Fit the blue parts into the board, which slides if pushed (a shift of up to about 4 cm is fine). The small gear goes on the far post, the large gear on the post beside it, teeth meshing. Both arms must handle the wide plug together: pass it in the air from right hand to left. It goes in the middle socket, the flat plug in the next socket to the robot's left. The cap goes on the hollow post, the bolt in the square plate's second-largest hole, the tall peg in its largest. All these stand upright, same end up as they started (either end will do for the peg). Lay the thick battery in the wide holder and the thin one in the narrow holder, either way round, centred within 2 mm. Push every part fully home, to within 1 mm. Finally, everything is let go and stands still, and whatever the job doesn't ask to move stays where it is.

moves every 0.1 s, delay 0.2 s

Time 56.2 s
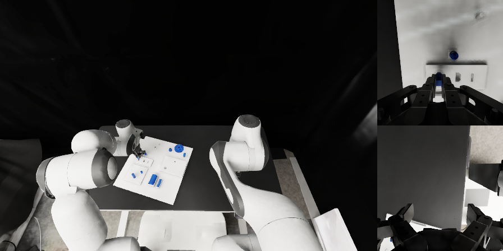C552 R544705350500600501498501400085e544623231 L412772404499600500595500468009e413632315

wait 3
L500501500
L500502500
L500504500
L500504500
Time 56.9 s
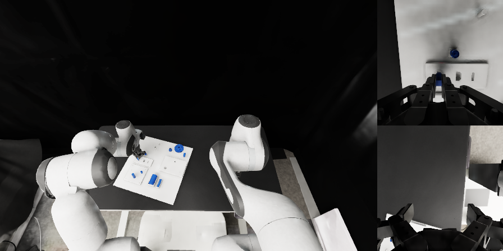C552 R544705350500600501498501400085e544623231 L412772404499600500595501468009e413633316

L500504501
L500503501
L500503501
L500503500
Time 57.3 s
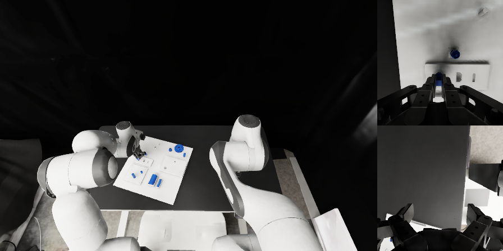C552 R544705350500600501498501400085e544623231 L412774404500600500595500468009e413633317

L500504500
L500504500
L500504500
L500503501
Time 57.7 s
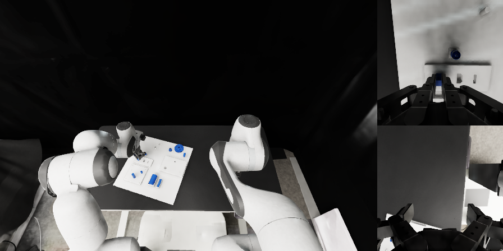C552 R544705350500600501498501400085e544623231 L412775404500600500595500468009e412634317

L500504501
L500506501
L500500500
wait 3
L500500500500500500514
L500500500500500500512
L500494500500500500512
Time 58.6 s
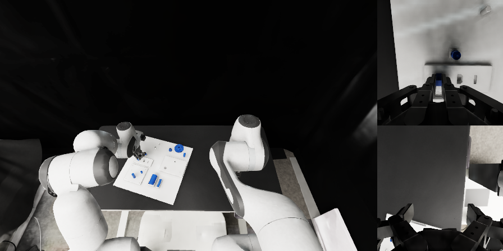C552 R544705350500600501498501400085e544623231 L412775404499600500595501468009e413634317

L500489500500500500505
L505481501
L510479501
L522484505
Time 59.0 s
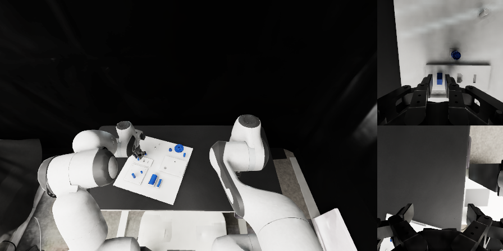C552 R544705350500600501498501400085e544623231 L412771404499600500595501468021e413633316

L529491509
L534496512
L532497512
L530497512
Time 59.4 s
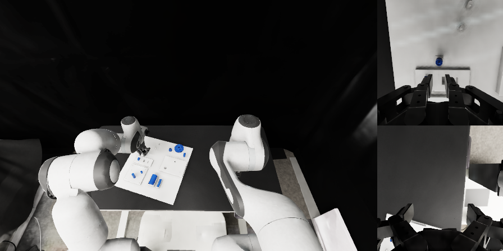C552 R544705350500600501498501400085e544623231 L424766407499600500595501468021e417631315

L530498511
L531499512499500500509
L531499512499500500509
L531499512500500500506
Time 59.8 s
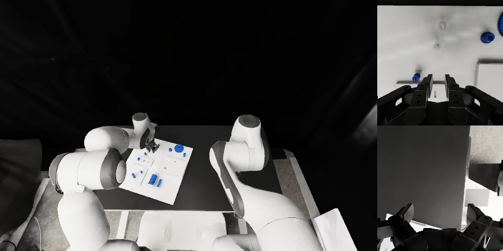C552 R544705350500600501498501400085e544623231 L437766412500600500595500468023e421634317

L531500511
L529502511
L525503511
L518502508
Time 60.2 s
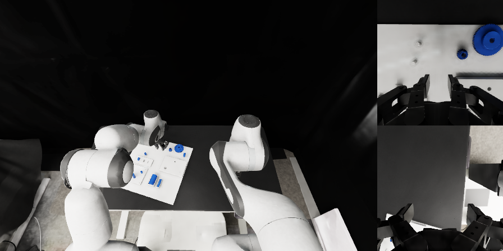C552 R544705350500600501498501400085e544623231 L450766416500600501595500468030e425637320

L514502505
L511502505
L511503505
L509503504
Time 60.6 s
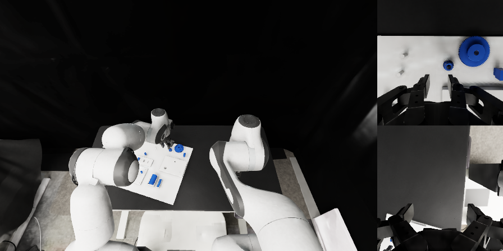C552 R544705350500600501498501400085e544623231 L457767419500600500595500468030e428640323

L507502502
L505503502
L504505502
L504506502
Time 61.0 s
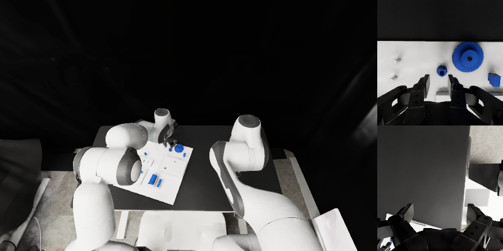C552 R544705350500600501498501400085e544623231 L460768420500600500595500468030e430642325

L503504502
L502501502
hold
hold
